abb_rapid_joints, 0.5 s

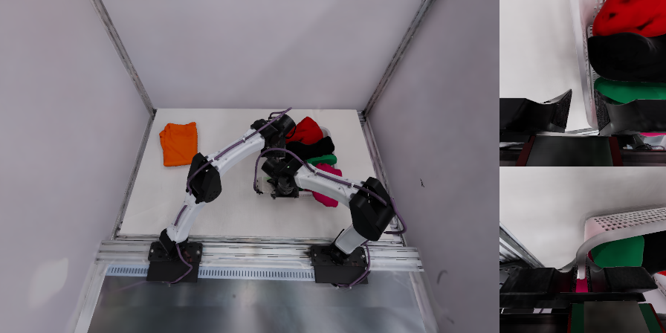R joints 48 91 63 -55 9 -42, 221 -139 96, 21 -2 -98, 98 -1 21, 16. L joints -48 133 130 -62 -15 -40, 372 -66 142, 47 -13 -87, -10 -99 9, 44. Camera -193 5 970, 52 3 -85, 3 -100 -2
T_ROB_R: MoveAbsJ [47.7,91.0,63.0,-55.0,9.5,-42.1], vmax, fine, tool0;
T_ROB_R: g_MoveTo 15.8;
T_ROB_L: MoveAbsJ [-47.6,133.3,129.6,-61.7,-15.0,-39.5], vmax, fine, tool0;
T_ROB_L: g_MoveTo 44.1;

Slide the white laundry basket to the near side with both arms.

T_ROB_R: g_MoveTo 0.0;
T_ROB_L: MoveAbsJ [-46.9,139.0,126.2,-51.7,-15.7,-41.3], vmax, fine, tool0;
T_ROB_L: g_MoveTo 43.9;
